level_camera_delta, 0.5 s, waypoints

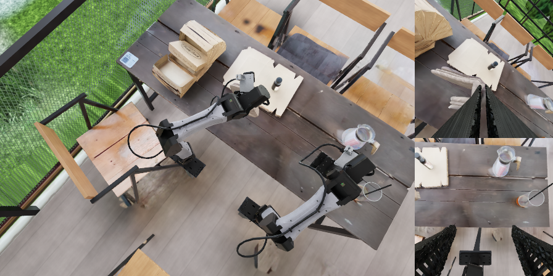R 455 906 141, 29 88 38, 80 0 -60, 94. L 184 929 465, 32 63 71, 92 -37 -9, 9. Camera 1217, 0 96 27, 100 0 0

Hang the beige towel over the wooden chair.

R500500500 L453466507508489496491
